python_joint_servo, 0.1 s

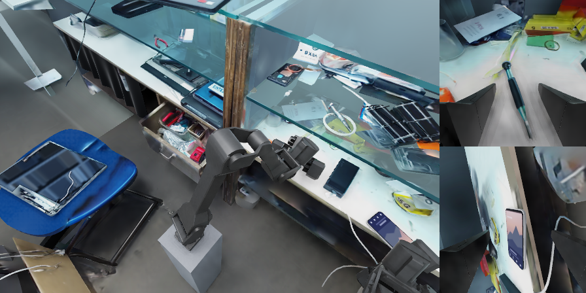R joints 2 71 14 20 20 104, 304 -269 447, 76 -32 -56, -52 21 -83, 86. L joints -21 112 49 28 -23 -14, 462 111 426, 84 8 -54, 8 -100 -2, 61. Camera -118 4 1126, 47 39 -79, 64 -77 0
right.servo_j([0.035, 1.233, 0.246, 0.347, 0.355, 1.816])
right.gripper.move(0.086)
left.servo_j([-0.375, 1.956, 0.858, 0.484, -0.395, -0.238])
left.gripper.move(0.061)

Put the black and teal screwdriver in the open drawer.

left.gripper.move(0.060)
